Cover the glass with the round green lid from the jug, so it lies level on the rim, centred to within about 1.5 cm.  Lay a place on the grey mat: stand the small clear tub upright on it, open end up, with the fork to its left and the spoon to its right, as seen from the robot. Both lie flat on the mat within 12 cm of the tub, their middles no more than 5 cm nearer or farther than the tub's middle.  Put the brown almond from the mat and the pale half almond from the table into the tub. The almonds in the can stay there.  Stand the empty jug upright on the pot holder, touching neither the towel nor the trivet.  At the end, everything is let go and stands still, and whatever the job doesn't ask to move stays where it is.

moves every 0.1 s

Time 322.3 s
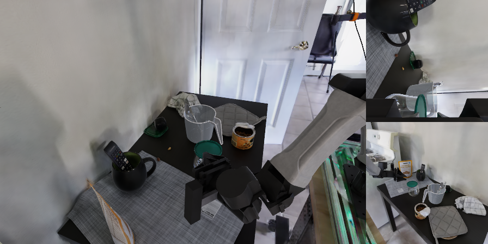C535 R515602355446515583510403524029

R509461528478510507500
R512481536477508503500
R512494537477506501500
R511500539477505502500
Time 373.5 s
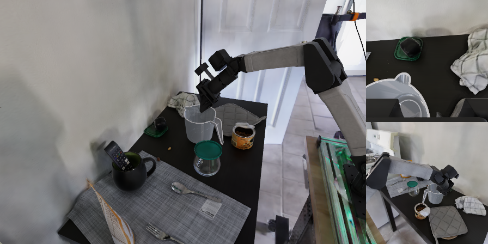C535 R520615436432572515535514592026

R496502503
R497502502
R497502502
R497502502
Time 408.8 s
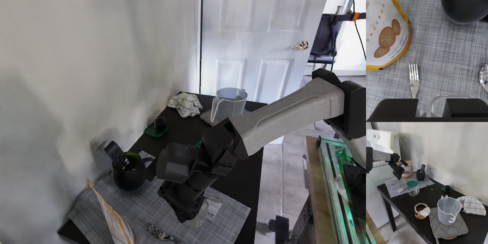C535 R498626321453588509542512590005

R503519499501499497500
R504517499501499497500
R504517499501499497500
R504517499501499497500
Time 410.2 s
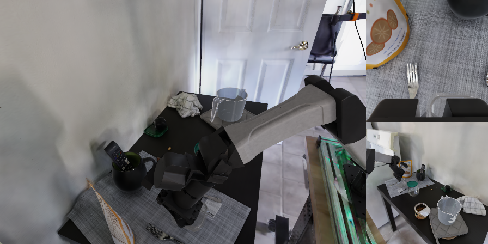C535 R497631321455589510540511591005

R493499504
R495499505
R497498505
R499498505
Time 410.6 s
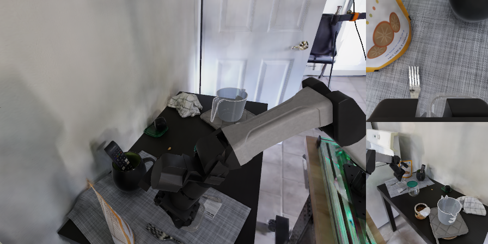C535 R496632321454588510540510591005

R500498505
R500498505
R500498505
R500498504
R500498502
R501498500
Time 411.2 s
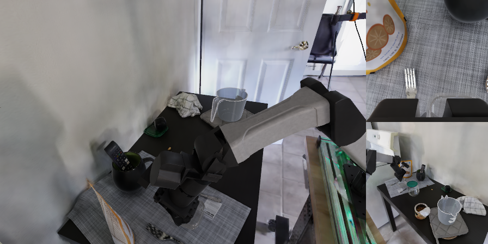C535 R496632322456589510541510591005

R500498498
R500498498
R500498498
R499498498
R499498499
R499498499
R499498499
R499498499
R499498499
R499498500
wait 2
R500499500500500501525
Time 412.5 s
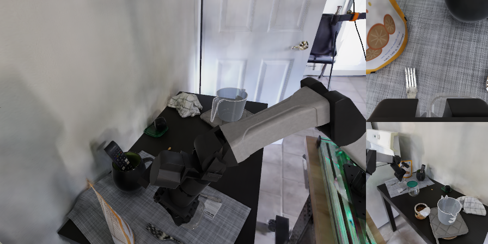C535 R496632322456589510541510591008

R500499500500500501525
R500485500500500501517
R500471501
R499455510501498502500
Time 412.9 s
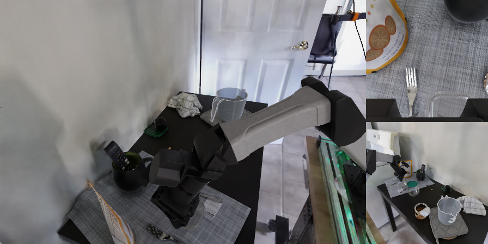C535 R495629322456589510541510591029

R497443518501496503500
R498440534503492503500
R499439549503490504500
R500448554504490504500
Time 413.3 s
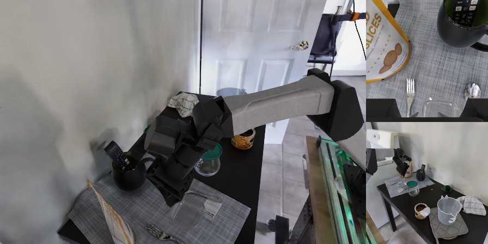C535 R492615332452587508535511593029

R501459551504489504500
R500468543504488504500
R499480538504487504500
R498486539504487504500
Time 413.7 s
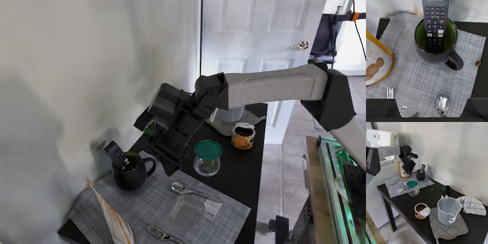C535 R491609348449586507527508596029

R495489539503487506500
R494489529502491506500
R492493531503491507500
R491498531503490507500
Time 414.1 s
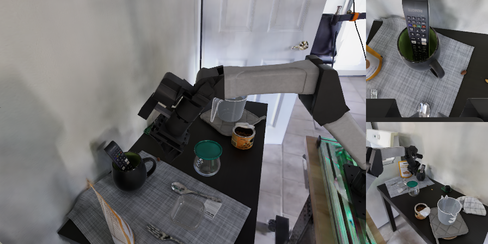C535 R490608360446584505519507598029

R490502536503489507500
R492502527502492505500
R492506532503492505500
R490511534503492505500
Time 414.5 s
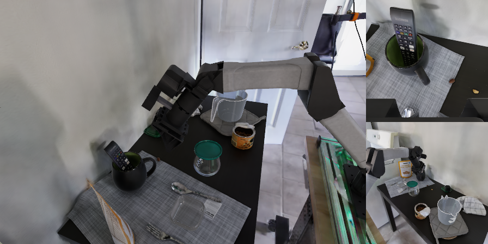C535 R489607370442581503512506599029

R487515538503490505500
R489516529502492504500
R488520531503492504500
R487521529503490504500
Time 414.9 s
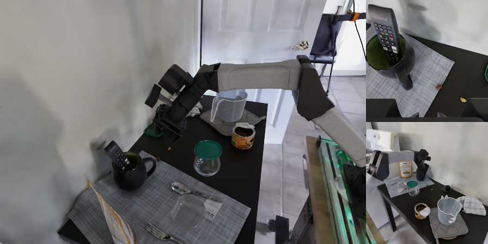C535 R487612380439580500506504600029

R484523530503489505500
R486520523502491504500
R490522516502493503500
R489521508502494502500
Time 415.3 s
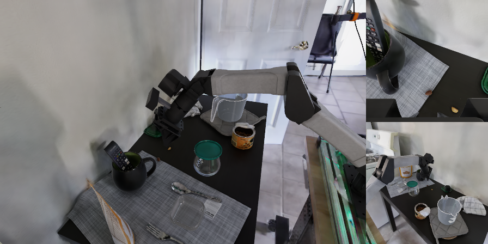C535 R485618388438578497498503600029

R487521503502494503500
R488522502501494502500
R490521501501495502500
R491518502501496502500
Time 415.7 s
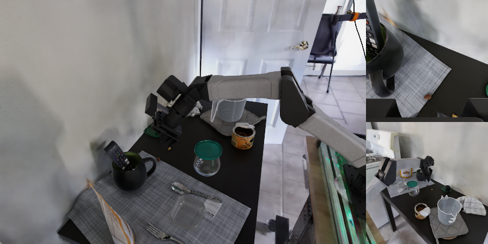C535 R483623388437578495494502600029

R491514502501497502500
R492514502501497502500
R492515502501497501500
R493515502
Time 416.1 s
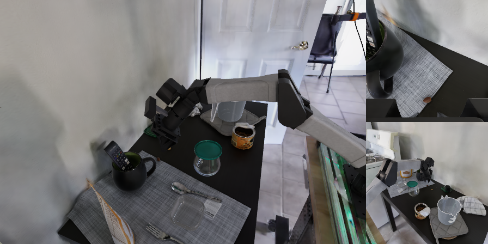C535 R481625388437577494491501600029

R494512502
R496510501
R497508500
R497507500
R497507501
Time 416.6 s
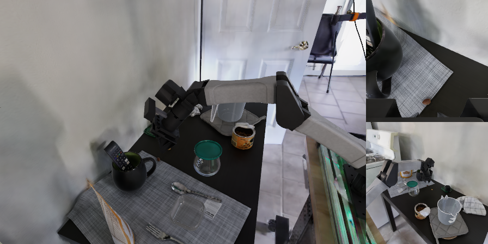C535 R481626388437577493490501600029

R497507501
R498507500
R498506500
R499503500
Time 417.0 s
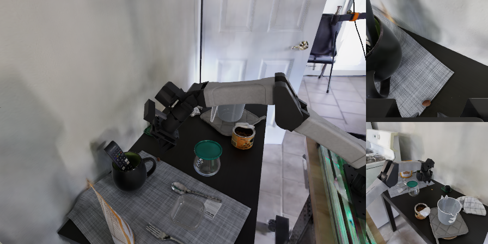C535 R480628388437577493490501599029

hold
hold
hold
hold
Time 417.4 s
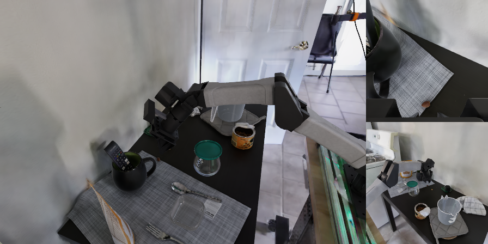C535 R480628389436577493490500599029

hold
hold
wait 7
R497506499
R494511499
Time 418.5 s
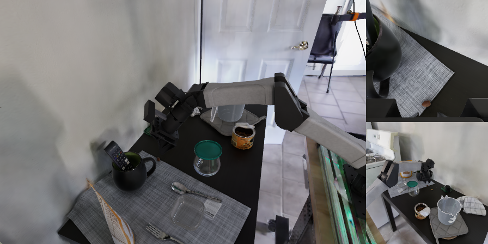C535 R480629388437577493490501599029

R493512499
R492513500
R491509499
R490503499
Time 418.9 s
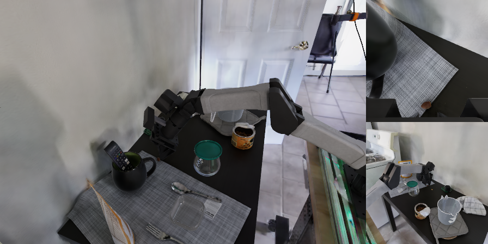C535 R480635389439579492490502599029

R489498499501500503500
R489498499501500504500
R489499499501500503500
R491502498
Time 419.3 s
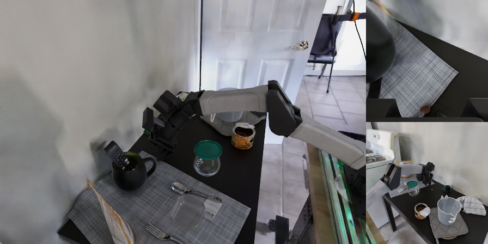C535 R478636389437577493490501599029

R491505498
R494504497
R494500498
R495497498
